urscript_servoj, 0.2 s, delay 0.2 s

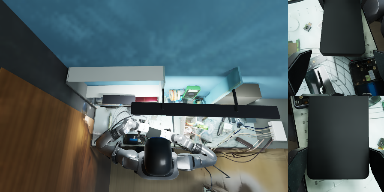R joints -13 -58 30 -55 35 54 20, 145 -49 60, 16 64 -75, 97 -26 -1, 71. L joints -46 75 -41 -36 -34 32 -57, 175 56 101, -17 -64 -75, -97 26 0, 81. Camera 54 54 1105, 35 2 -94, 2 -100 -2
servoj([-0.2318, -1.0142, 0.5206, -0.9526, 0.6070, 0.9420, 0.3534]) # right
rq_move(35) # right
servoj([-0.8113, 1.3021, -0.7205, -0.6223, -0.5993, 0.5672, -0.9874]) # left
rq_move(2) # left

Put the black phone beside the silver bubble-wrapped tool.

rq_move(86) # right
servoj([-0.8277, 1.1487, -0.8346, -0.6719, -0.5158, 0.7006, -0.8685]) # left
rq_move(0) # left
